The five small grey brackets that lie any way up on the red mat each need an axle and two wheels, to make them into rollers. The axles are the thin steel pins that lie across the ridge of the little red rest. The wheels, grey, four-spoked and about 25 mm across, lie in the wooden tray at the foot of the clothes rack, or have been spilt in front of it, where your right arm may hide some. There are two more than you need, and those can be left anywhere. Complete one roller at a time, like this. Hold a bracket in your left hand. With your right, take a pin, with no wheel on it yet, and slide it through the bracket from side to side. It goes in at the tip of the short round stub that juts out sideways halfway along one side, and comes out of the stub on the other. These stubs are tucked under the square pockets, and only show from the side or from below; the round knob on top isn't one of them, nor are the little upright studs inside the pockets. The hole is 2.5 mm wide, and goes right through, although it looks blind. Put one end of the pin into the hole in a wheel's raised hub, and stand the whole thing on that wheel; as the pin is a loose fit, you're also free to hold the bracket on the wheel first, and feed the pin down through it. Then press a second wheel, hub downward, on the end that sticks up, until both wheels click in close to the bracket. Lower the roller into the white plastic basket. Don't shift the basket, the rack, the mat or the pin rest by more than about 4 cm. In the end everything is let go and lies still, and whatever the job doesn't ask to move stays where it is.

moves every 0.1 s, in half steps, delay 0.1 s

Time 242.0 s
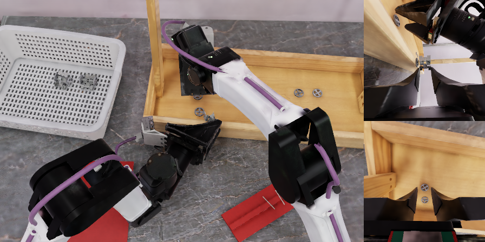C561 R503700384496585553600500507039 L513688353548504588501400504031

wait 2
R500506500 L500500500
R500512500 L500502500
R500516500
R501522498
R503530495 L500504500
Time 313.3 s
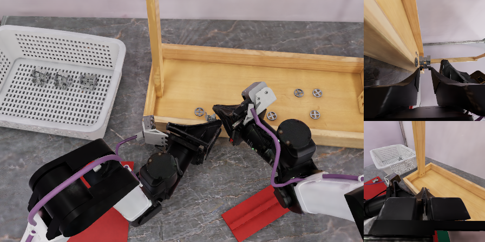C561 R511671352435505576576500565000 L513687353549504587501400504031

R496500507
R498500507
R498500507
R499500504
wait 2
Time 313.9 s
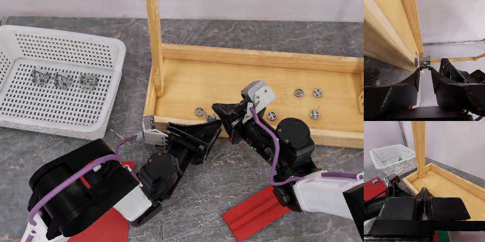C561 R511671353435504576576500565000 L513687353549504587501400504031

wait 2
R500504500
R500510500498500499500
R499512498
R501512498496500499500
R501508498
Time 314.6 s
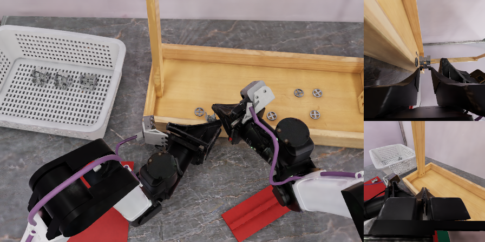C561 R511672353435505576576500565000 L513688353549504587502400504031

R502506499
R501506498
R501506498
R501506498
R501506498
R501506498
R501506498
R501506498
R501506498
R501506498
R501506498
R501506498
R501506498
R501504498
R501504498
R501504498
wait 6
R499504498
R499508498
R499510498
R500510500498500499500
R500512500
R498512501
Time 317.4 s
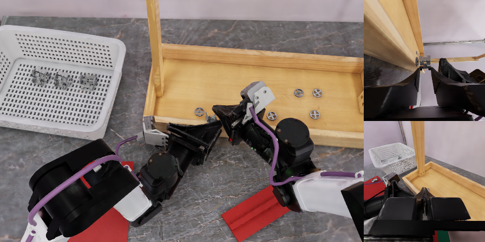C561 R511673353435506576576501565000 L514688352549505587502400504031

R498512501
R498512501
R498512501
R498512501
R498508501
hold
R498496501
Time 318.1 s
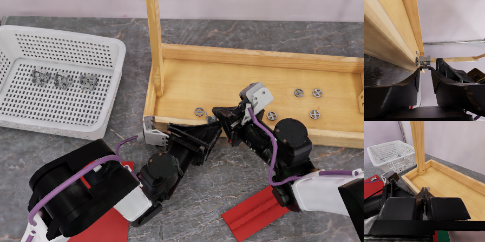C561 R511675353435508576576502565000 L514688352549505587502400505031

R498494501
R498494501
R500494500
R500496500
R501494502
R500496500
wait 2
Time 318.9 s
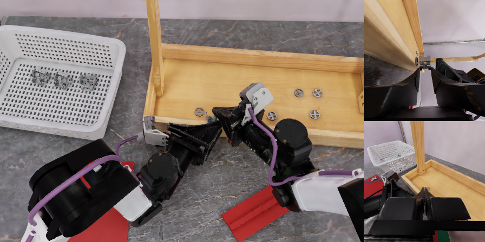C561 R511675353435508576576502565000 L514688352549505587502400504031

hold
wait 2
R500502500
R500504500
R500506500
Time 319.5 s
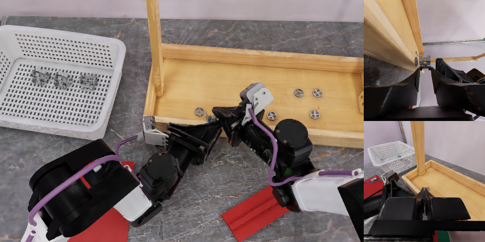C561 R511675353435507576576501565000 L514687352549504587501400504031

R502508499498500499500
R502506499
R502506499
R499506498498500499514
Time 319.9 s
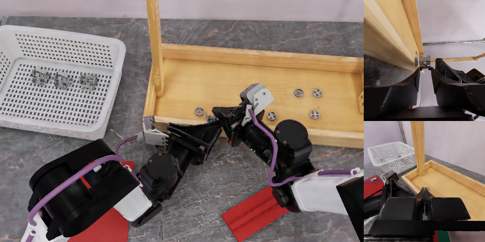C561 R511675353435507576576501565000 L514687352549504587501400504031

R499506498498500499510
R499506498498500499508
R501504502 L504502499
L505502496
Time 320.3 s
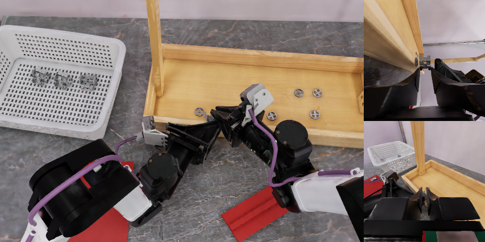C561 R511675353435507576576501565010 L513687353548504588501400504031

L505502496
L505502496
hold
R507492494
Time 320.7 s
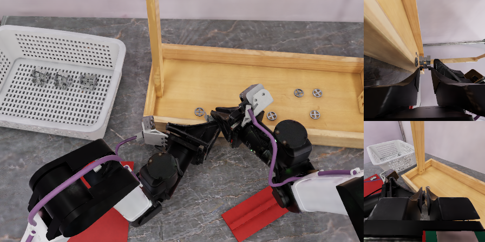C561 R511676352435508576576502565010 L513687353548504588501400504031

R514486485
R520480477
R525472470
R536474487493506496505
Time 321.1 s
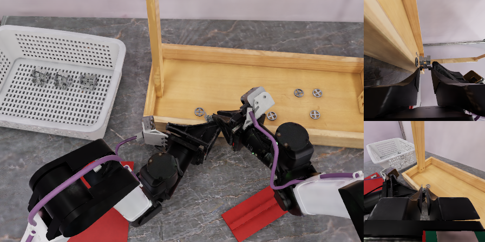C561 R513677350435510576576502565010 L513688353548504588502400504031

R546484507479512492505
R554496522467518487509
R557502531462522484506
R558506533458524483510
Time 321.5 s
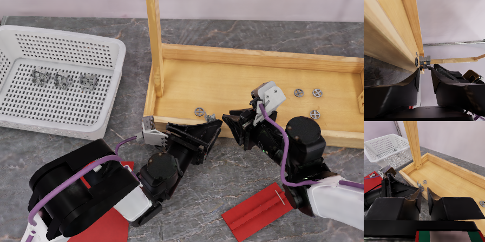C561 R520675352440522577580506560019 L513688353548504588502400504031

R560514528455526480507
R566516526452526479510
R567514524454528478506
R569514523455528480510
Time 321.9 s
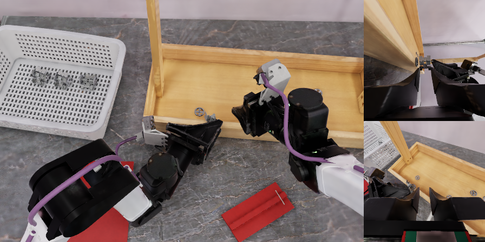C561 R526677357450540577586510551029 L513688353548504588502400504031

R568520520454528478507
R565538516450528477507
R564550511448528478500
R560558507448528478500
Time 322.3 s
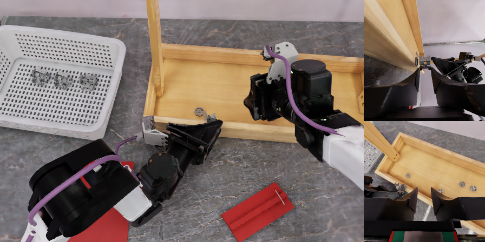C561 R534678363463559572592510538038 L513688353548504588502400504031

R557560504448528478500
R556558505450528479500
R553556503452530479500
R552552501454528478500
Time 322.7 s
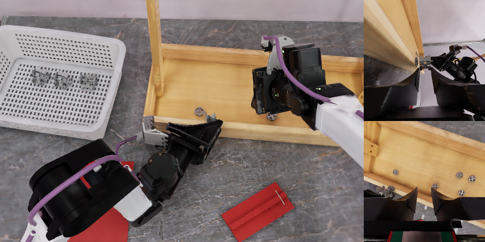C561 R540687367477578559596509526039 L513687353548504588502400504031

R548544501458526479500
R543534498466524483500
R538528493475518486500
R531522491482514489500
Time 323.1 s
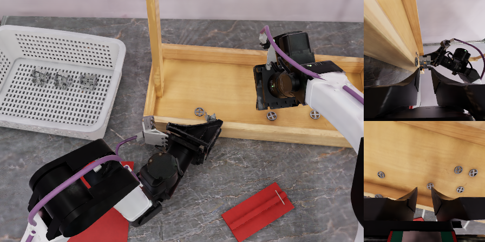C561 R544695369489589545599505515039 L513687353548504588502400504031

R526518495489512491500
R520514503491510492500
R519512507494510493500
R517510510496508493500
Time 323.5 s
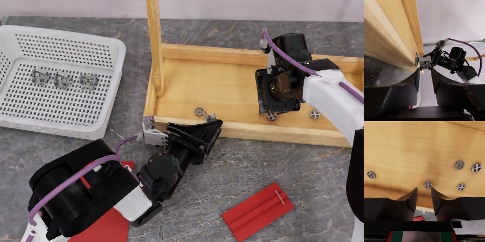C561 R546699367493592539599503511039 L513687353548504588502400504031

R519510507496508493500
R518504505496508495500
R517498508499506496500
R515494508501506496500
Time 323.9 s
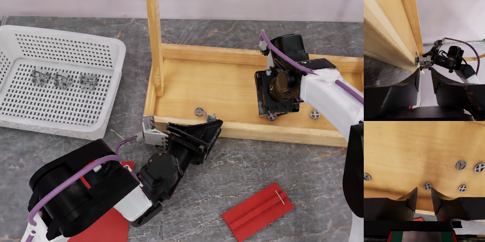C561 R547701367494593537599502510039 L513687353548504588502400504031

R513492509501506496500
R510492507501506496500
R510492507501504496500
R510494505
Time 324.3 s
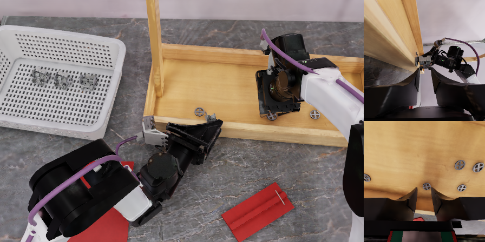C561 R547701368495593537600502509039 L513687353548504588502400504031

R509498502
R506502500
R504502499
hold
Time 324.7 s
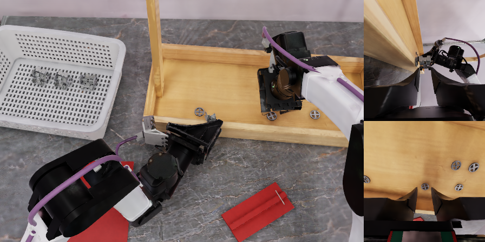C561 R549701368497593537600500508039 L513687353548504588501400504031

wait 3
R500506500
R501510502 L500502500
R501514502 L500504500
R501520502 L500504500
R501526502 L498506501
R501526502 L498508501
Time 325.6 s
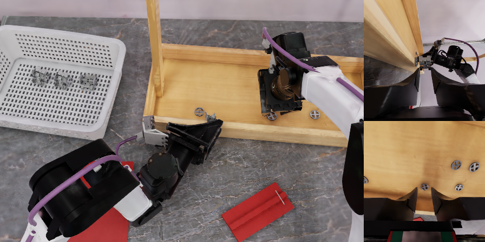C561 R549701368497593536600500507039 L513687353548504588501400504031

R500524500 L500508500
R499520498 L500508500
R501518496 L499506498
R501518496 L499506498
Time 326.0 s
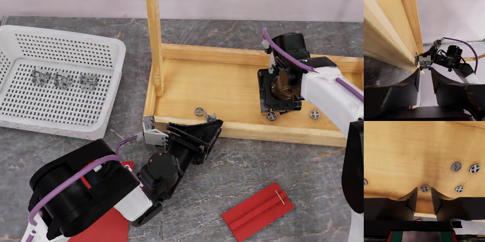C561 R549702369497593537600500507039 L514688353548504588501400504031

R500518494 L499506498
R500516494 L499506498
R499510498
R498504501
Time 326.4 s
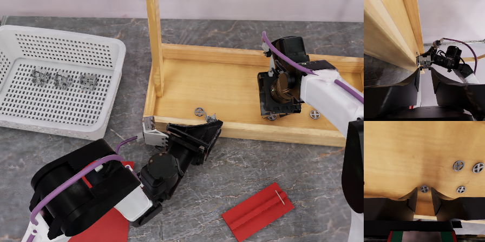C561 R549704368497593536600500507039 L513688353548505588502400504031

hold
hold
hold
hold
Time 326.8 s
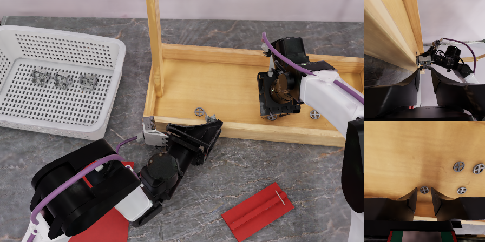C561 R549705369497593537600500507039 L513688353548504588502400504031

R499500498500500500460
R499500498500500500460
R499500498500500500475
R499500498500500500477
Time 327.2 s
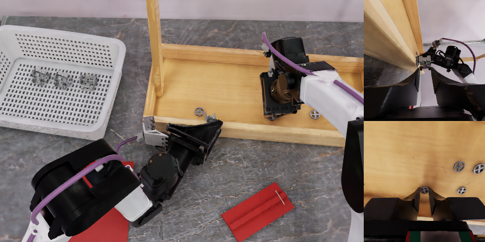C561 R549705369497593537600500507024 L513688353548504588501400504031

R499500498500500500477
R499500498500500500477
R499488498
R499478498
R499464498
R499452498
R495410497
R489368499
R468344499
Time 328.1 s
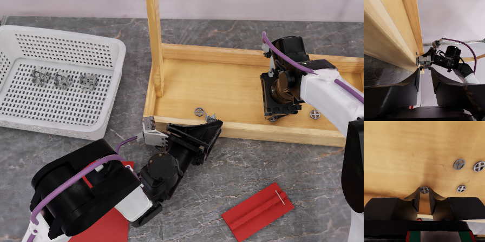C561 R549703368498594534600500507024 L513688353548504588501400504031

R453338489507500502490
R433366470
R414398456
R414424456
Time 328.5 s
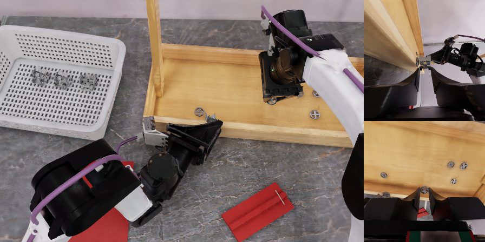C561 R543686369496593537600501508024 L513688353548504588501400504031

R417432458
R421430465502508499490
R425430470504508499490
R425442470504508499490
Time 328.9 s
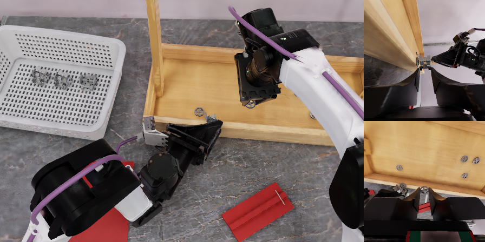C561 R529680363495593536600501510024 L513688353548504588501400504031

R431458472501508498490
R443472475499508496490
R455482480499506496490
R466494485498506494490
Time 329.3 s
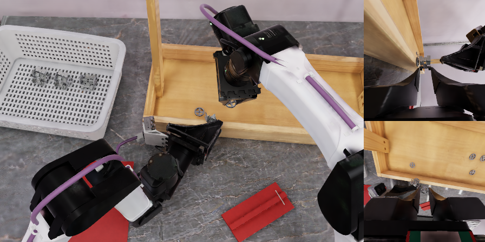C561 R518674360494593537600502509024 L513688353548504588501400504031

R474500489498506494490
R477500494501506496490
R478498496
R478496496
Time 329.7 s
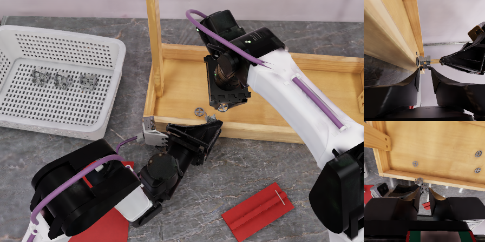C561 R515676359496593536600501508024 L513688353548504588501400504031

R479496498
R477500499
R479500500
R482496503
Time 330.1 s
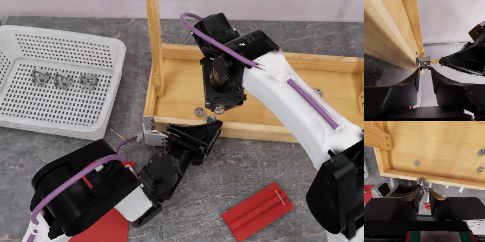C561 R513677358496593535600501507024 L513688353548504588501400504031

R487492504
R489490505
R489488505
R489488505
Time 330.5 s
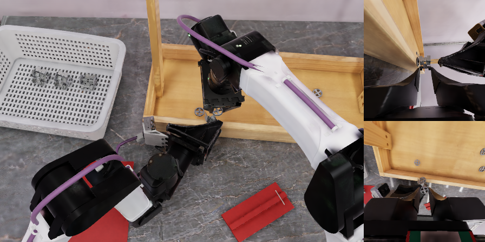C561 R512678357497594535600501507024 L513688353548504588501400504031

R489488505
R493490504
R498494501
hold
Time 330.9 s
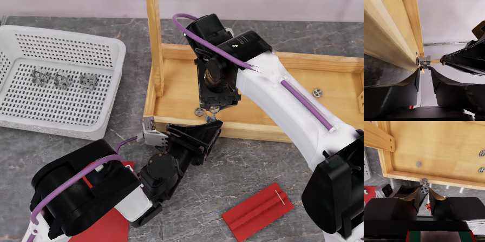C561 R510676358497593538600500507024 L513688353548504588501400504031

R503500497
R503502497
R503502497
R503502497
R503502497
hold
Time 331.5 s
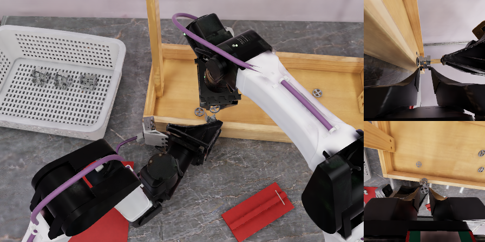C561 R511676358498593538600500506024 L513688353548504588501400504031

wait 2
R502504499
R502508499
R502512499
R502518499
R502518499
R501514502
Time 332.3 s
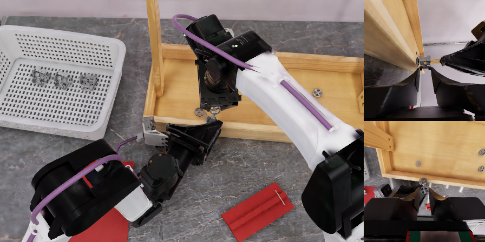C561 R511677358498593537600499506024 L513688353548504588501400504031

R497506505
R497504505
R497504505
R497504505
R499502504
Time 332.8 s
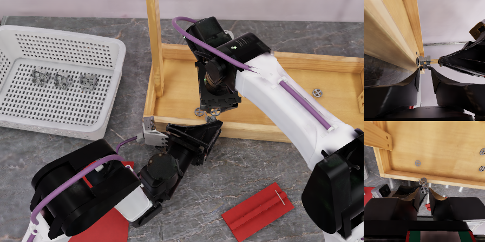C561 R511678358498593536600499506024 L513688353548504588501400504031

hold
hold
R501496502
R500494500
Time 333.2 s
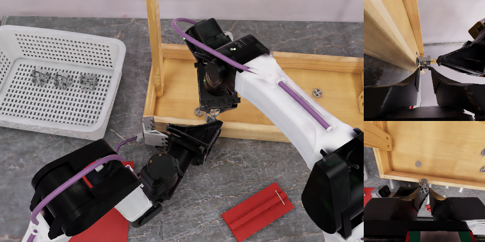C561 R511679358498593537600500506024 L513688353548504588501400504031

R500494500
R501496498
R501496498
R501496498
R499494498
R500494500
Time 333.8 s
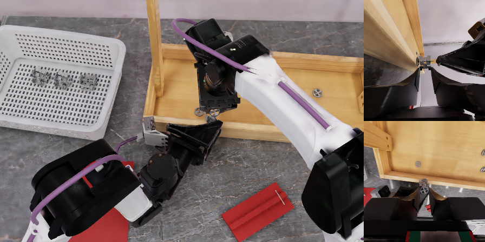C561 R511679358498593537600500506024 L513688353548504588501400504031

R500494500
R500494500
R498494499
R498494499
R500494500
R500494500
R500494500
R500494500
R500494500
R500494500
R498496499
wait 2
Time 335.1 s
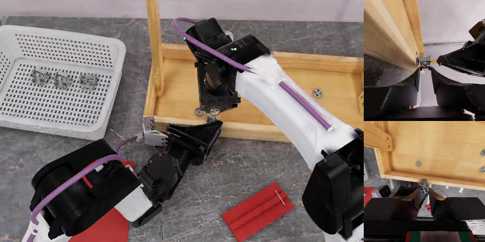C561 R511679358498593537600500506024 L513688353548504588501400504031

hold
R500504500
R500510500
R500516500
R500522500
R500528500
R499528502
R499524502
R500528500
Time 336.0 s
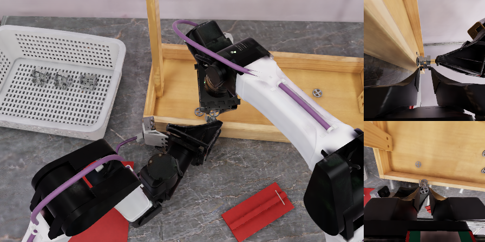C561 R511680358497593538600500507024 L513688353548504588502400504031

R499534498
R499532498
R499526498
R499524498
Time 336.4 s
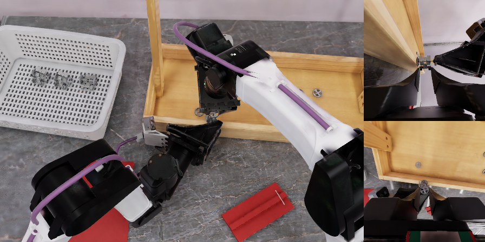C561 R511681358497592538600500507024 L513688353548504588502400504031

R499526498
R499524498
R499524498
R500516500
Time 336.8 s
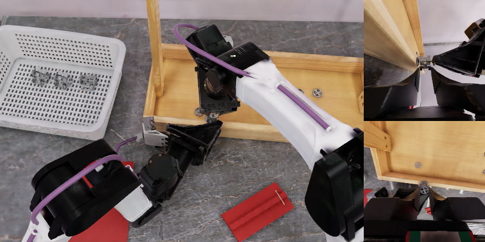C561 R511682358497592538600500507024 L513688353548504588501400504031

R499514498
R499514498
R499514498
R499512498
R502512499
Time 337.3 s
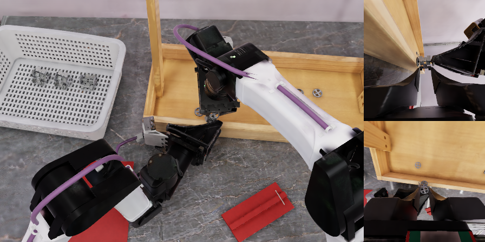C561 R511683358497592538600500507024 L513688353548504588501400504031

R500506500
R500506500
R500506500
R500506500
R500506500
R500506500
R500504500
R500502500
R499498498
R500498500498500501514
R500498500498500501512
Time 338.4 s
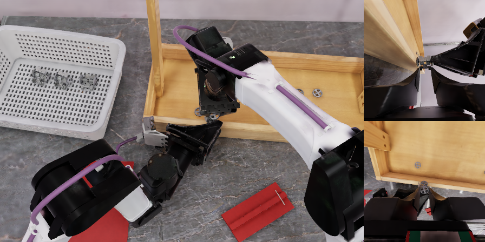C561 R511684358497593538600500507024 L513688353548504588502400504031

R500498500498500501512
hold
R500474500
R501454502
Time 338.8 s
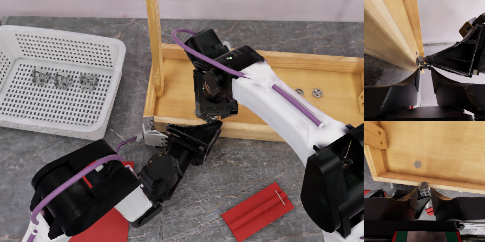C561 R511687358498594535600500507035 L513688353548504588501400504031

R501440502
R501434504
R529458512 L499494496
R556482521 L496490493
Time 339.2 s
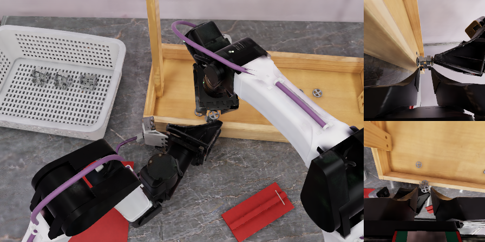C561 R510681359497593536600501507035 L513688353548504588501400504031

R574504524 L493488490
R591512534 L490484486
R588508539506496498500 L487480483
R582504537508494498500 L486476481
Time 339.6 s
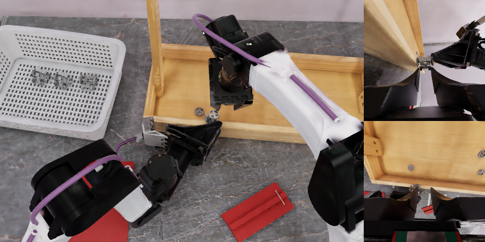C561 R520684362498594534600501504035 L513688352548505587502400504031

R576498540510492499500 L488448487499502511490
R570494546511492501500 L489418491497506520490
R570494546513492502500 L490394495498508528490
R574502547511492501500 L482394497497512532490
